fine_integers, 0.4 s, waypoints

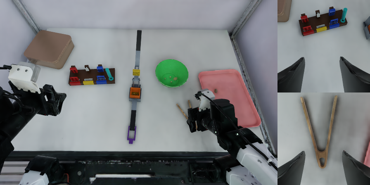R 211 -255 44, 64 17 -75, 29 -96 3, 60. L 231 269 249, 89 -18 -42, -20 -98 0, 61. Camera 1 4 715, 44 -2 -90, 0 -100 2
21060,-25486,4356,-28375,-4334,-10708,6020,23110,26858,24859,25450,-2582,16317,6111

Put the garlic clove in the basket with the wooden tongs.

21416,-24978,4605,-27944,-4497,-10864,6098,23141,26857,24897,25371,-2630,16362,6142
